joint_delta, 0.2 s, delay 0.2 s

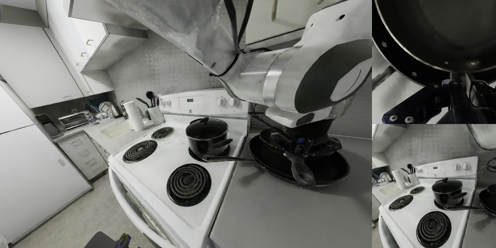R joints -42 18 -1 -107 7 135 147, 498 -447 106, 17 -5 -98, -27 -96 0, 11. Camera 160 -277 401, 81 42 -41, 36 -91 -21

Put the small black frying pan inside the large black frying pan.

R501524500495503529499489
